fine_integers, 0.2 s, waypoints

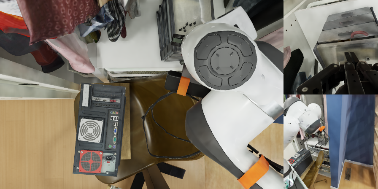R 586 196 178, 38 -9 -92, -17 97 -16, 6. Camera 372 317 731, 5 -7 -100, 37 -93 8
58553,19625,17796,-2744,27444,-1826,610

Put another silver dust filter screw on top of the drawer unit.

59174,20182,17895,-2425,27401,-1452,42
